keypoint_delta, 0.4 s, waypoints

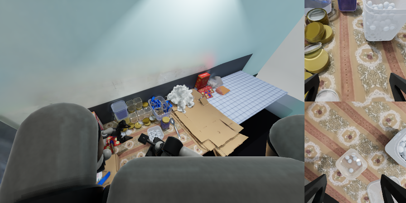R -10 631 220, -36 91 20, 46 -2 89, 69. L -167 714 383, 81 52 27, 31 0 -95, 89. Base. Camera 804, -1 72 69, 100 1 0

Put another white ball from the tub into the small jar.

R501502497499500493503501501 L500500500501500496499500504 B500500500
